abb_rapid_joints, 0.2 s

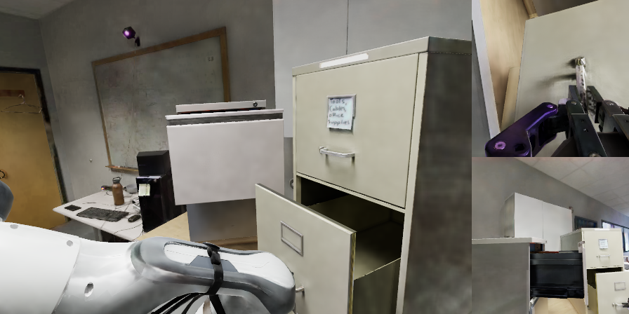R joints 21 -43 -91 -145 52 133 -26, 353 -343 221, 92 32 -21, 28 -18 94, 12. Camera -173 -577 675, 81 55 -21, 55 -83 -6
MoveAbsJ [20.8,-42.8,-91.2,-144.6,51.6,133.0,-25.8], vmax, fine, tool0;
g_MoveTo 11.7;

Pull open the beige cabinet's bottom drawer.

MoveAbsJ [5.2,-40.8,-85.1,-151.2,46.4,125.6,-24.5], vmax, fine, tool0;
g_MoveTo 0.3;
